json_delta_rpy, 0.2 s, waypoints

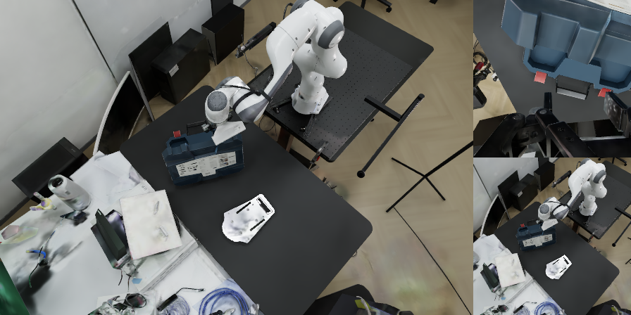R 549 -135 382, -20 -26 -95, 95 -30 -11, 53. Camera 1028 431 1520, -33 -31 -89, -68 73 0

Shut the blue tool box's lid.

{"arm": {"position": {"x": 11.6, "y": 18.4, "z": 1.0}, "rotation": {"roll": -10.1, "pitch": -2.7, "yaw": -12.7}, "grip": 0.64}}
